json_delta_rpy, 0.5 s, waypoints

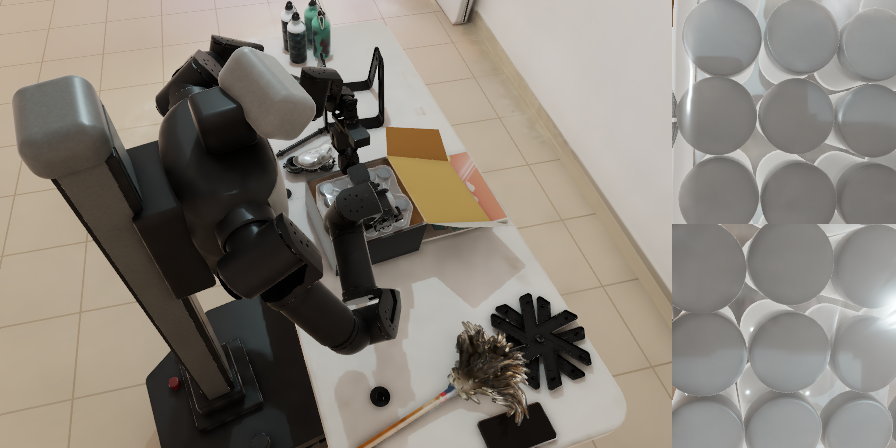R 373 25 109, 23 31 -92, 97 -7 22, 92. L 386 221 134, -1 -23 -97, -100 6 -1, 0. Camera -65 -655 1242, 25 53 -81, 91 -42 0

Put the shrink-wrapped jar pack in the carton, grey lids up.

{"right": {"position": {"x": -6.1, "y": 13.6, "z": -38.0}, "rotation": {"roll": -3.6, "pitch": 0.5, "yaw": 0.6}}, "left": {"position": {"x": -7.6, "y": -17.1, "z": -42.7}, "rotation": {"roll": -1.3, "pitch": 0.5, "yaw": -1.7}}}
